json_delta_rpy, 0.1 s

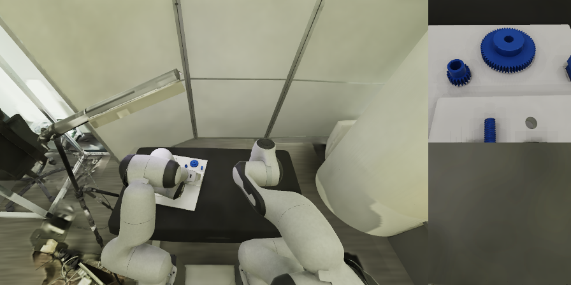R 332 -240 307, 1 0 -100, 2 -100 0, 78. L 534 134 43, 53 -14 -84, -24 -97 2, 26. Camera -121 -32 1116, 66 -2 -75, -3 -100 0

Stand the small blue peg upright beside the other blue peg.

{"left": {"position": {"x": 0.1, "y": -0.4, "z": -2.3}, "rotation": {"roll": -0.1, "pitch": 0.1, "yaw": -0.1}, "grip": 0.36}}
